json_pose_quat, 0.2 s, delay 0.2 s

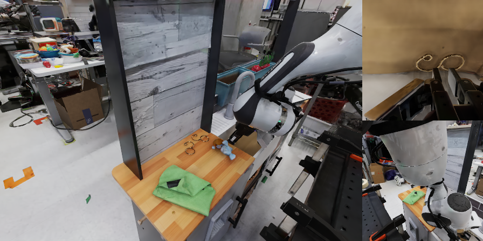R 640 -185 -74, 36 8 -93, -13 99 4, 18. Camera 366 390 449, 59 -58 -56, -68 -73 4
{"arm": {"position": [0.640, -0.185, -0.074], "rotation": [0.184, -0.059, 0.981, 0.030], "gripper": 0.018}}

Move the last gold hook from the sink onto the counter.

{"arm": {"position": [0.641, -0.184, -0.076], "rotation": [0.184, -0.061, 0.981, 0.030]}}
